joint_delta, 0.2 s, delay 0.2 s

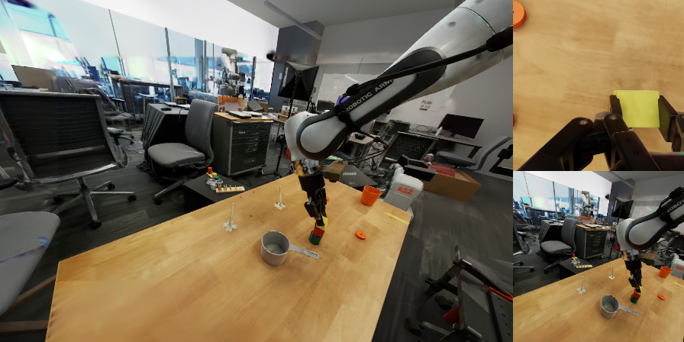R joints 14 47 -3 -92 1 109 -4, 536 98 100, -48 -12 -87, -24 97 0, 34. Camera 385 557 452, 66 -61 -44, -63 -77 12

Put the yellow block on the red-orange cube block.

R501495499484500526501466
